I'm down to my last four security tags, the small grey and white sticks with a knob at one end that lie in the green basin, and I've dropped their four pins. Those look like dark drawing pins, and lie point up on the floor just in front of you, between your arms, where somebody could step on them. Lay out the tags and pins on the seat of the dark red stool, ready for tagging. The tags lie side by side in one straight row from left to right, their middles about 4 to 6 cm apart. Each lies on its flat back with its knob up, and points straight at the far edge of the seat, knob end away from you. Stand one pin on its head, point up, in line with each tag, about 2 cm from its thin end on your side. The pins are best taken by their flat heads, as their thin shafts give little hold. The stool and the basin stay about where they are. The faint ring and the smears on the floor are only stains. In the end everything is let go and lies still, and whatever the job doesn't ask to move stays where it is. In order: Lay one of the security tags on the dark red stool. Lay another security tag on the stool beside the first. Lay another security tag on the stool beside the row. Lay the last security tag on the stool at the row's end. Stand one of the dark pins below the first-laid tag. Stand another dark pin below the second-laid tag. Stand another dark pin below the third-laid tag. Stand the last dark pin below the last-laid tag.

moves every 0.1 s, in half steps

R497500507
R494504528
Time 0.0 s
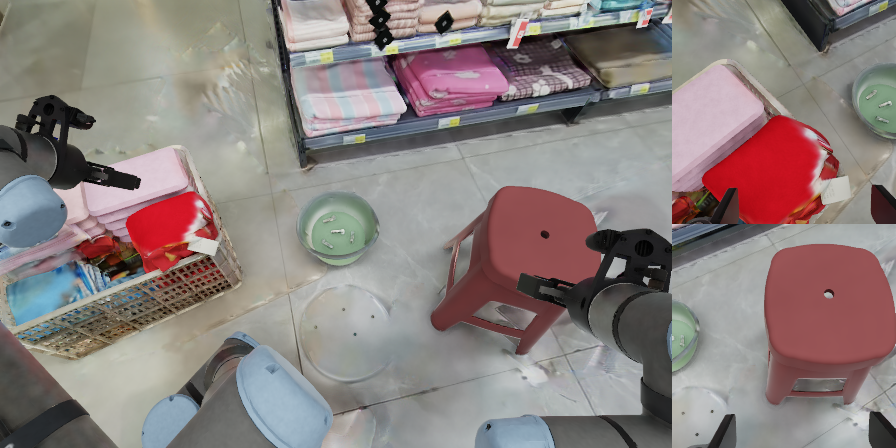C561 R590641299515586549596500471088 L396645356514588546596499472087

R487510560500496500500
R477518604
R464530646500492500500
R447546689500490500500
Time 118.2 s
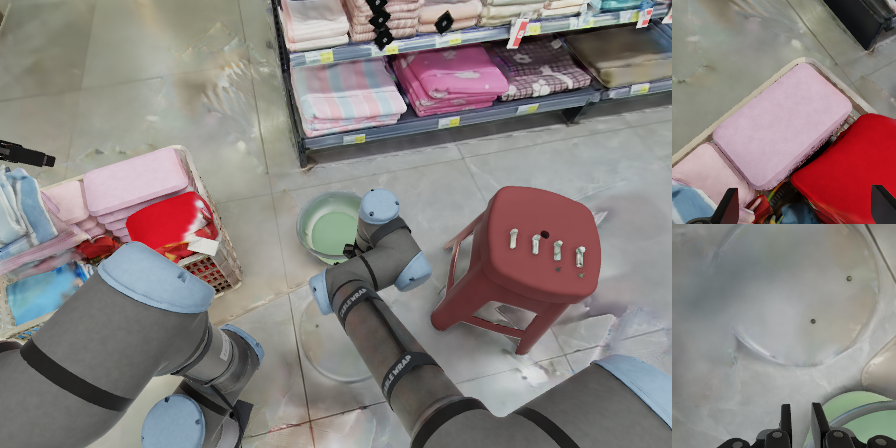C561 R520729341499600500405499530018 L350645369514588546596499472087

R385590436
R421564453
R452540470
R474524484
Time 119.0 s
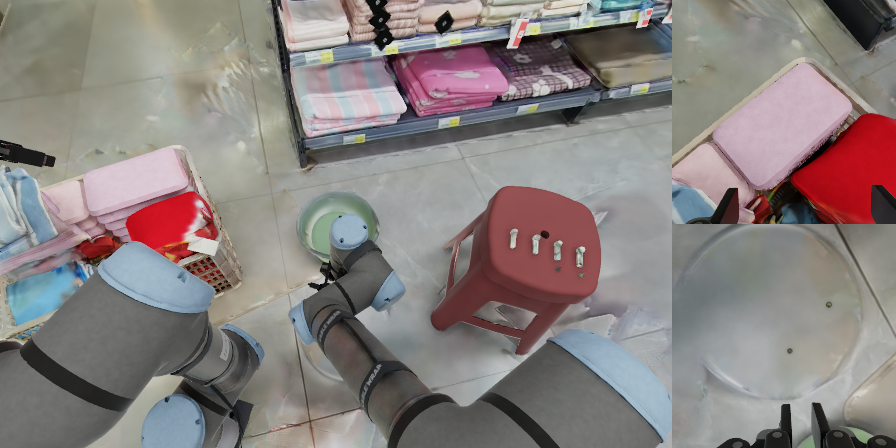C561 R507738334500600500405499530018 L350645369514588546596499472087

hold
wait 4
R499512504
R494552512
R488608519
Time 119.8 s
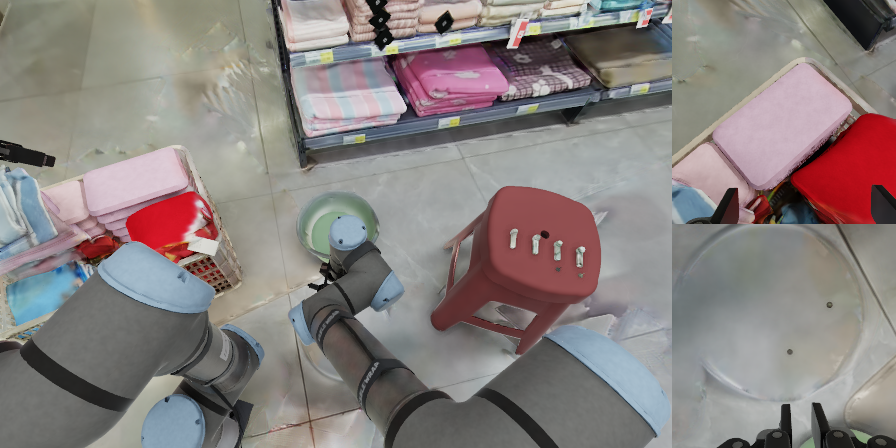C561 R507741334500600500405500530018 L350645369514588546596499472087

R487670522
R489720515
R497750505
R506754490
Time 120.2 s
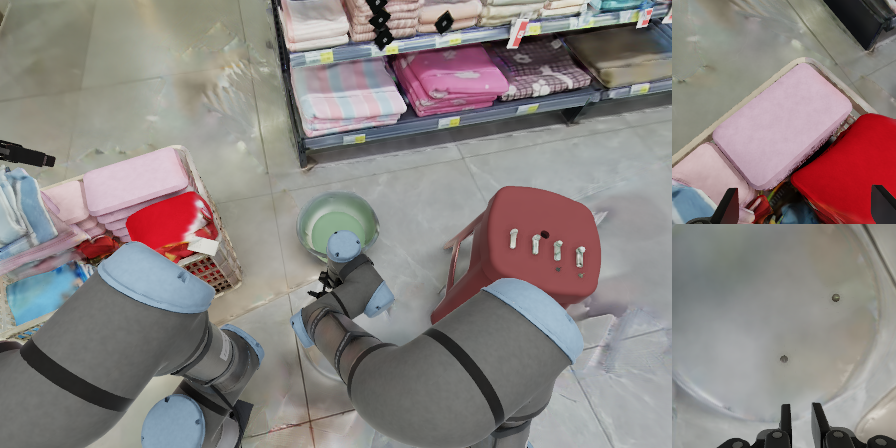C561 R506764337500600500405500530018 L350645369514588546596499472087

R513732478
R515682476
R513622478
R509572486
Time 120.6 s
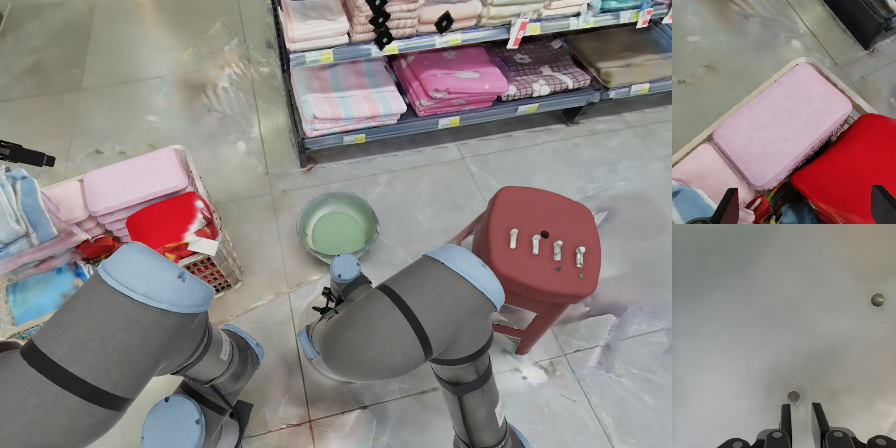C561 R507787334500600500405500530018 L350645369514588546596499472087

R504536493
R503518495
R501508498
hold
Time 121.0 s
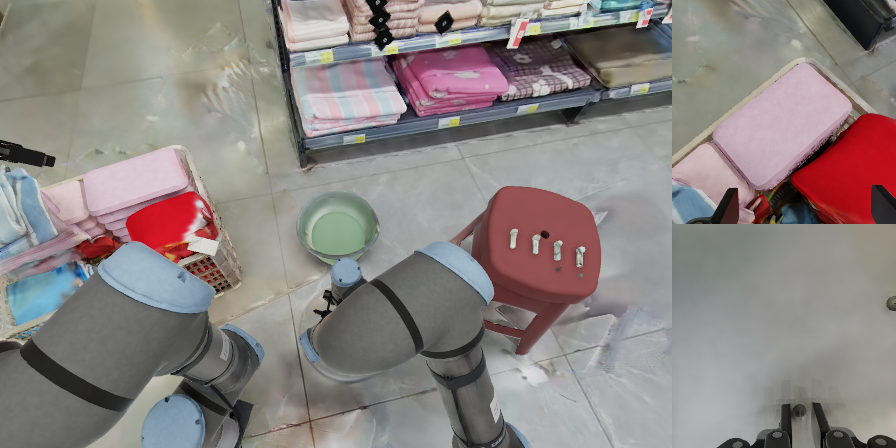C561 R508791334500600500405500530018 L350645369514588546596499472087

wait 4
R498500500
R498502500
R498504500
R498506500
R499508502
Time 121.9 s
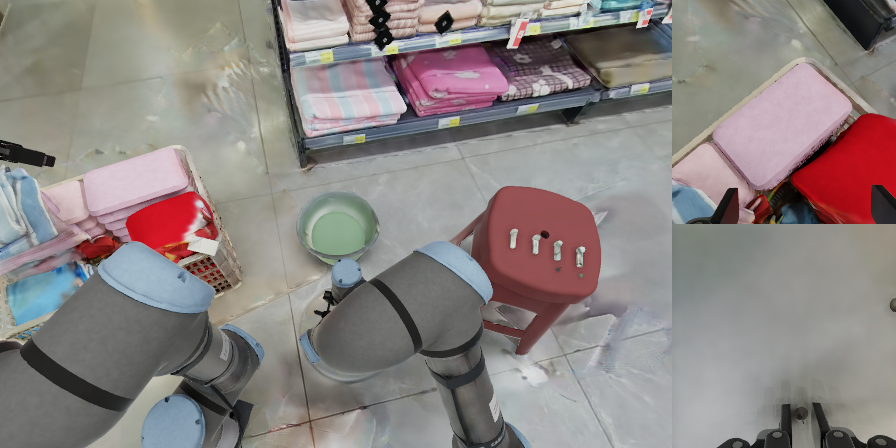C561 R508791333500600500405500530018 L350645369514588546596499472087

R499508502
R499508502
R499508502
R499508502
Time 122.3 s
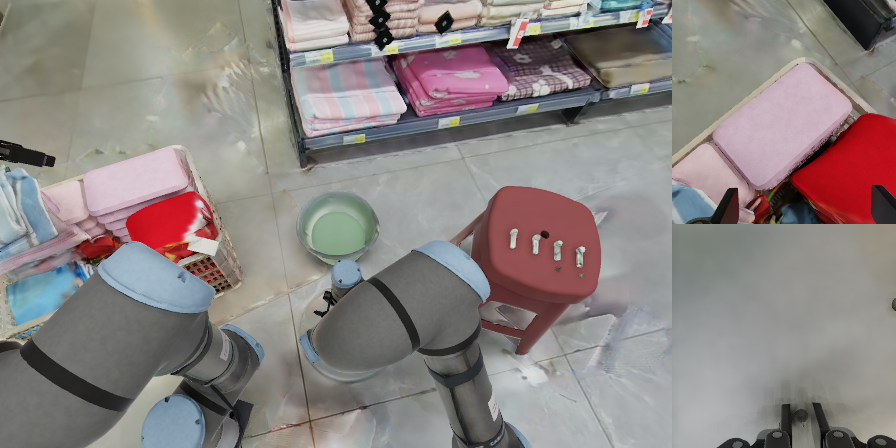C561 R508792333500600500405500530018 L350645369514588546596499472087

R499506502
R500506500
R500504500
hold
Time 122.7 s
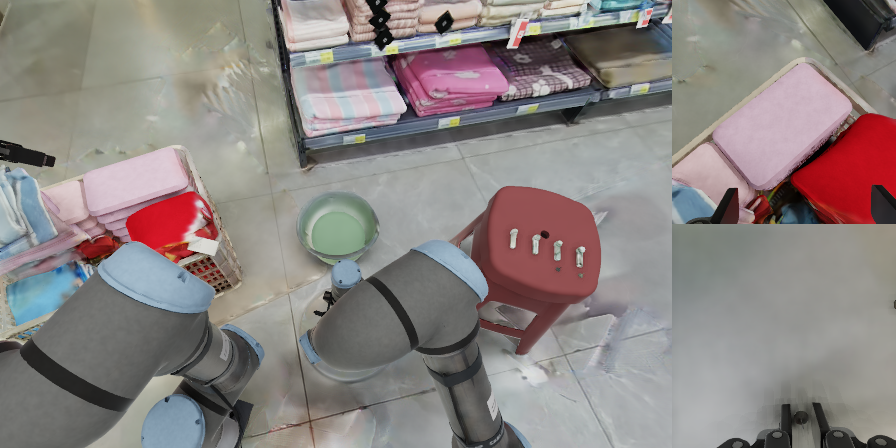C561 R508793334500600500405500530018 L350645369514588546596499472087

hold
hold
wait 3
R500500500500500500483
R500500500500500500483
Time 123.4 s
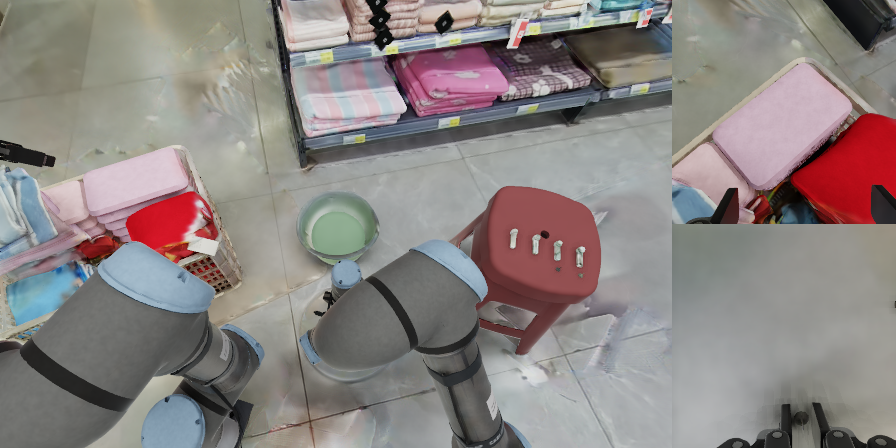C561 R508793334500600500405500530018 L350645369514588546596499472087

R500500500500500500483
hold
R500500500500500500492
R500500500500500500492
R500480500500500500492
R500462500
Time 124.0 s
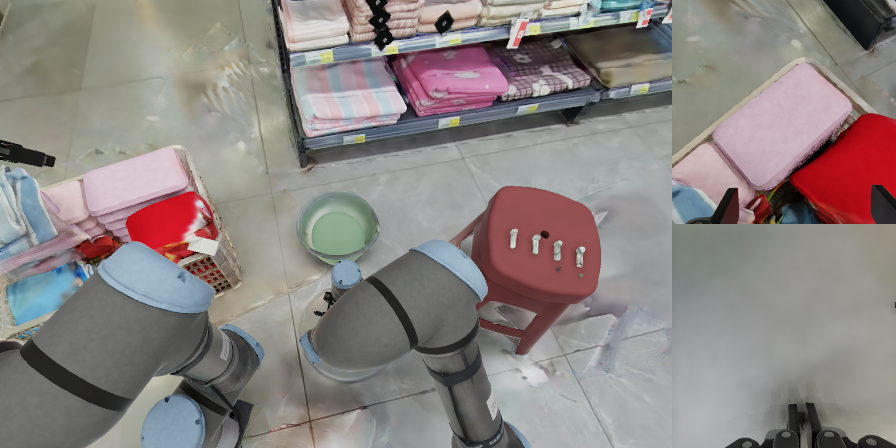C561 R508793333500600500405500530009 L350645369514588546596499472087

R517428492
R532402486
R560380474
R582366465
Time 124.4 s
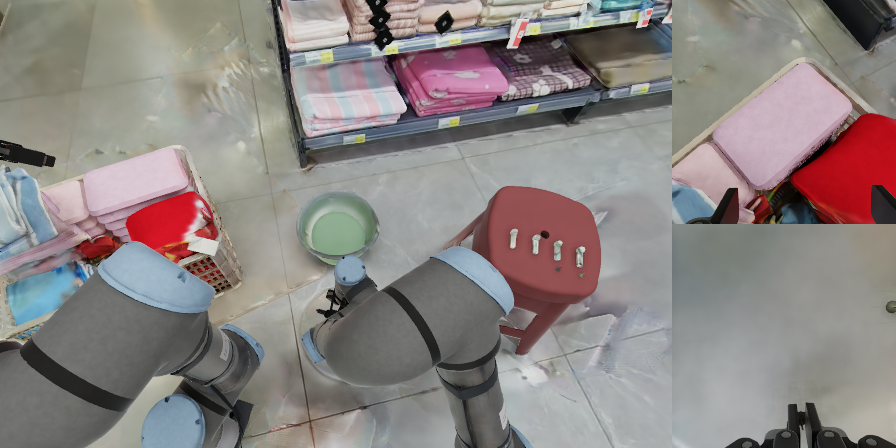C561 R511783332500600500405500530009 L350645369514588546596499472087

R599356457
R580388465
R586386462
R589384459
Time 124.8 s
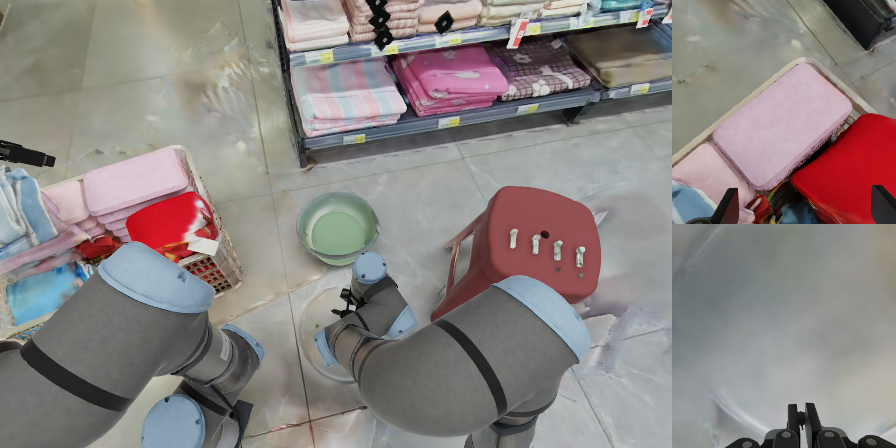C561 R522768327500600500405500530009 L350645369514588546596499472087

R600372454
R608362450
R585392460
R587390459
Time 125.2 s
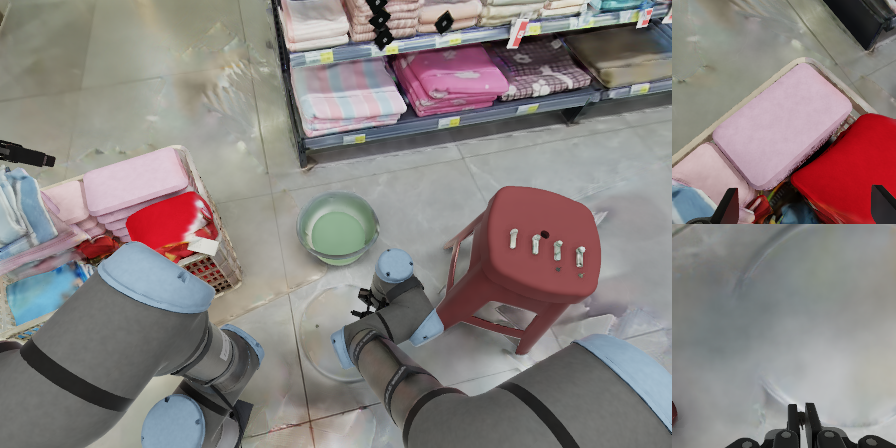C561 R533753322500600500405500530009 L350645369514588546596499472087

R591386460
R602374460
R614362461
R589392469
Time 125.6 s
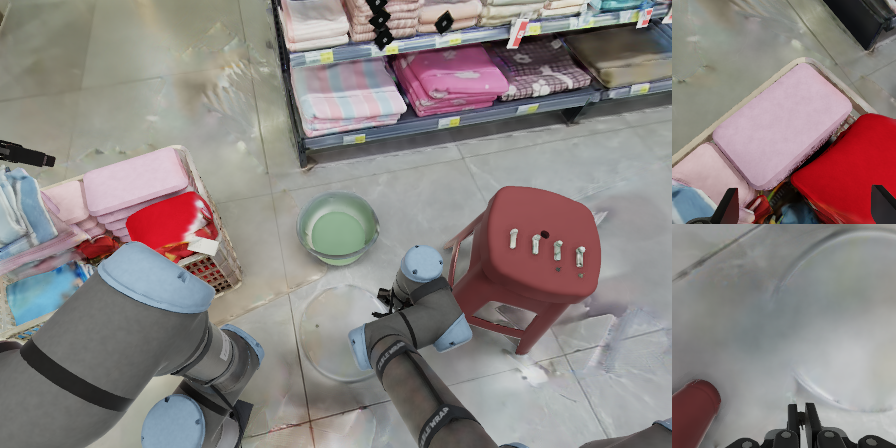C561 R545739318500600500405500530009 L350645369514588546596499472087

R593388474
R597386477
R610374479
R623366482
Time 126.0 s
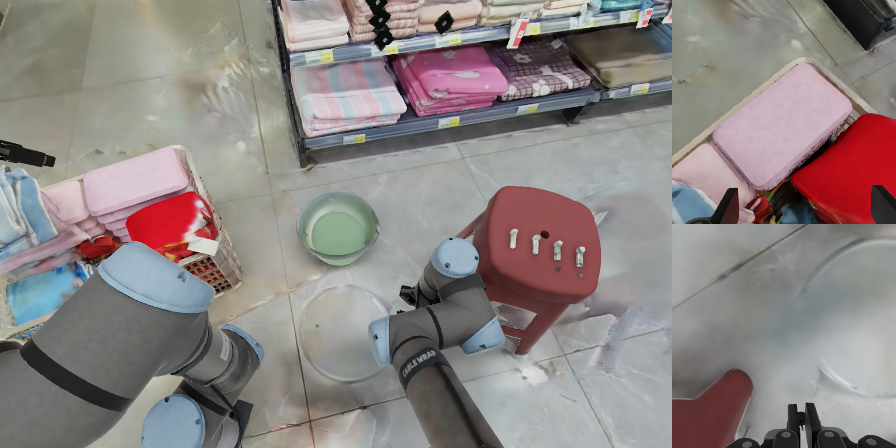C561 R557726315500600500405500530009 L350645369514588546596499472087

R598394488
R600392489
R605388494
R618378497
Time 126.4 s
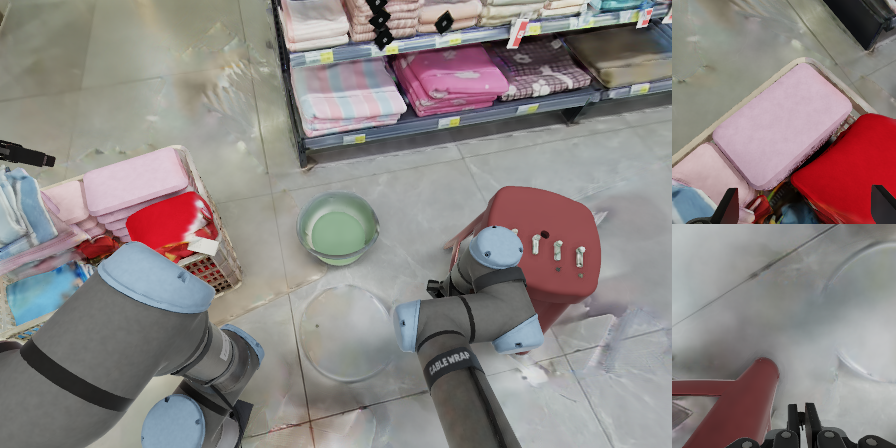C561 R569712314500600500405500530009 L350645369514588546596499472087

R630370501
R603396501
R605394500
R609392501
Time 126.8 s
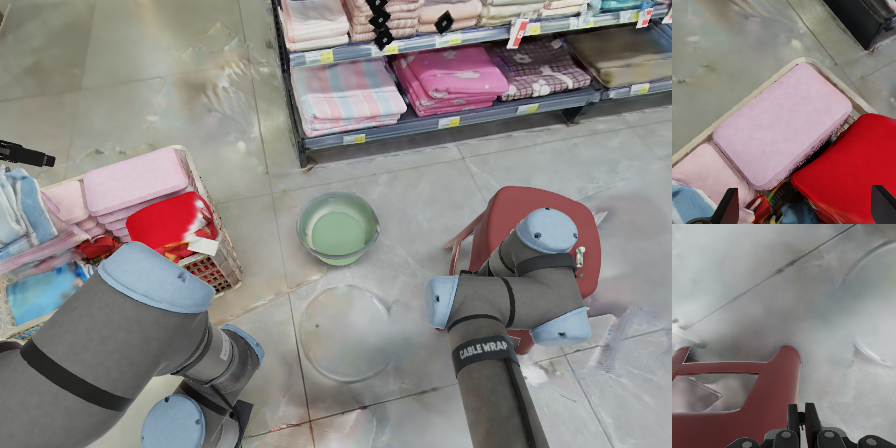C561 R583699314500600500405500530009 L350645369514588546596499472087

R620380503
R623378507
R624378510
R603394519
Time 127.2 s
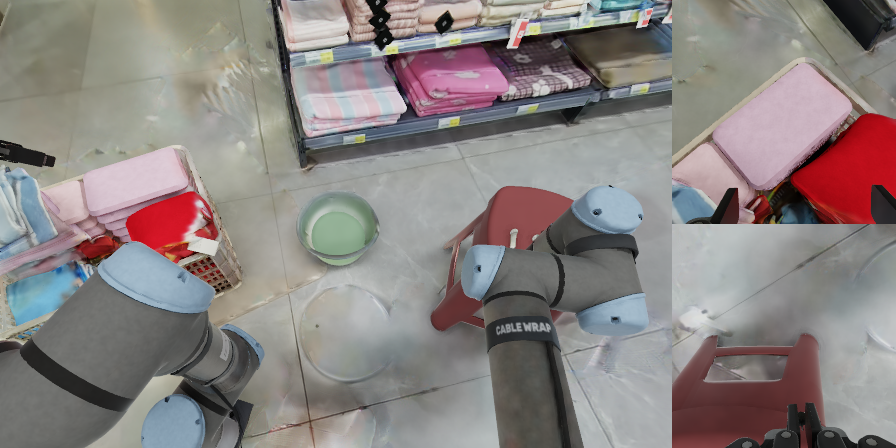C561 R597685315500600500405500530009 L350645369514588546596499472087

R584410526
R560434529
R544454531
R532474532
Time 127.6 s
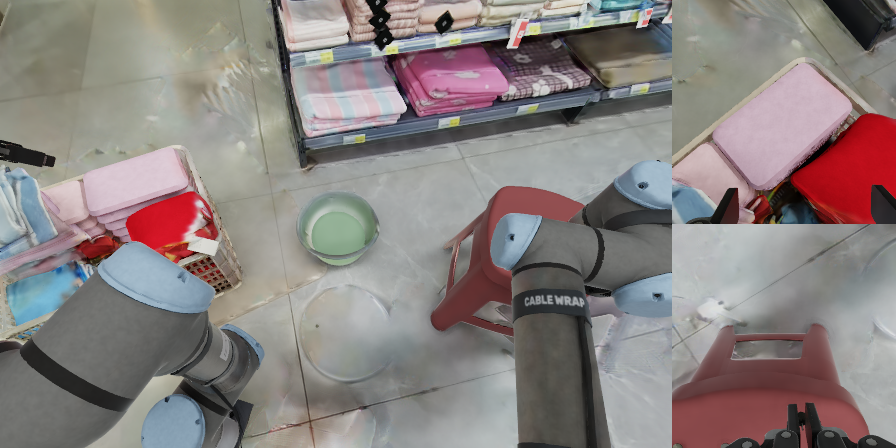C561 R606676318500600500405500530009 L350645369514588546596499472087

R526488533
R524504533
R522516532
R522524532
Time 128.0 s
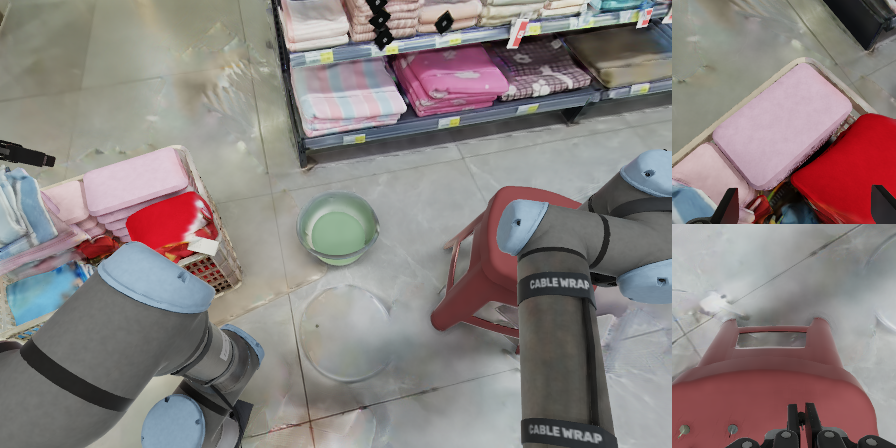C561 R608676322500600500405500530009 L350645369514588546596499472087

R522528532
R519528530
R519528528
R516526527
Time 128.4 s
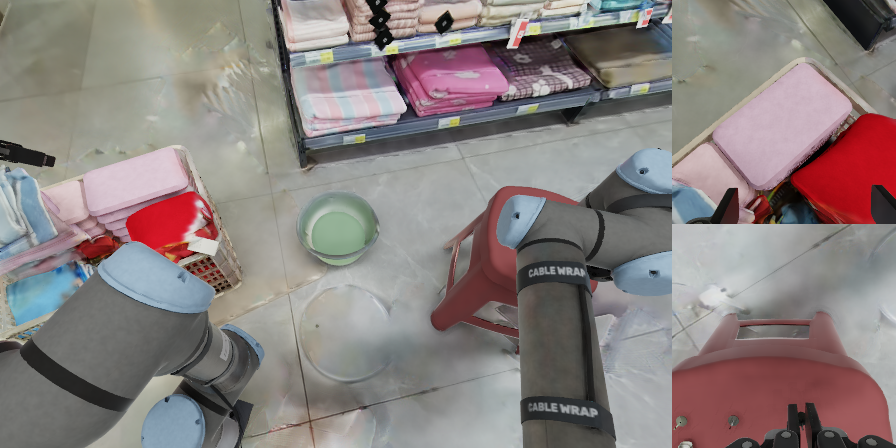C561 R611680325500600500405500530009 L350645369514588546596499472087

R516524523
R513522522
R513520520
R512518518
